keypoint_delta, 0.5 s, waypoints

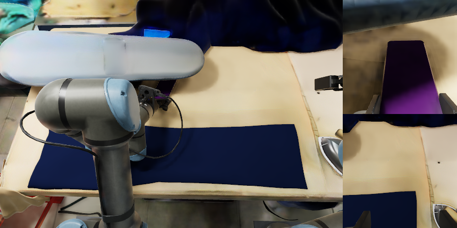R 395 547 350, 2 89 45, 100 -1 -3, 87. L -94 941 579, 30 58 76, 93 -1 -36, 75. Camera 960, -4 89 46, 100 5 0

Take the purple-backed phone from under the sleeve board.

R498503504493499494493501505 L495471425528500426640495446
